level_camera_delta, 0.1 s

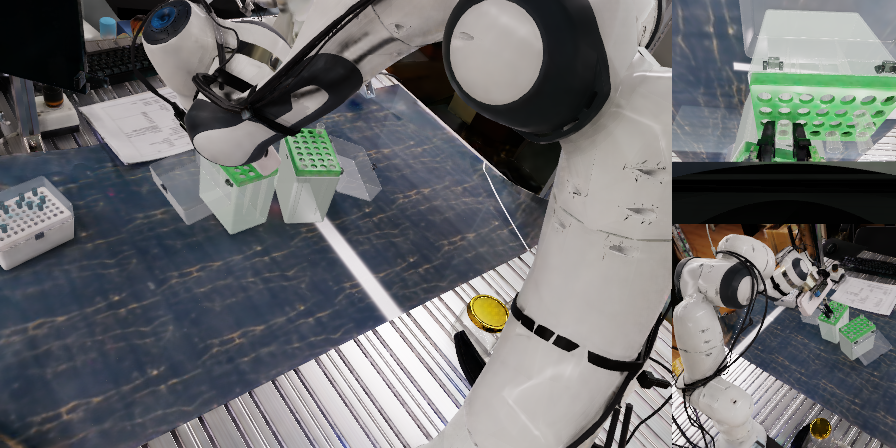R 1 620 760, 40 85 35, -66 0 76, 14. Camera 774, 16 69 71, 97 -23 0

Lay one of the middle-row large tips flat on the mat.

R501475498498500499495
